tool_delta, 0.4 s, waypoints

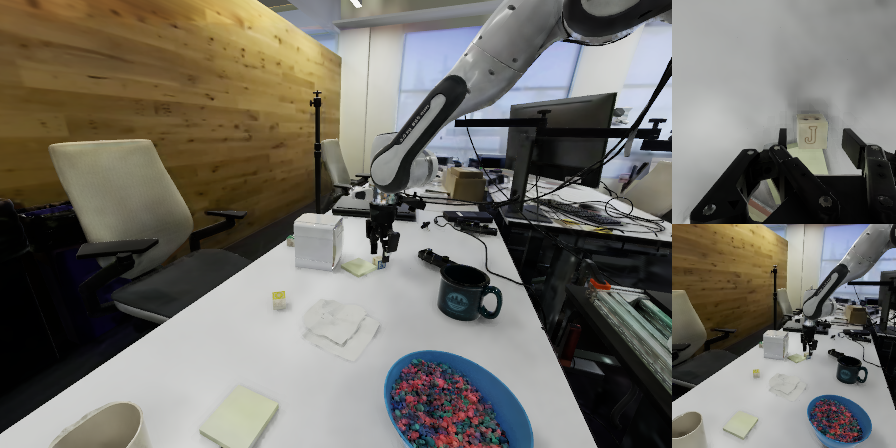R 135 363 746, 0 100 0, 41 0 -91, 59. Camera 401, 0 33 94, 100 -1 0

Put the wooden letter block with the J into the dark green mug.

R500499506500500498501
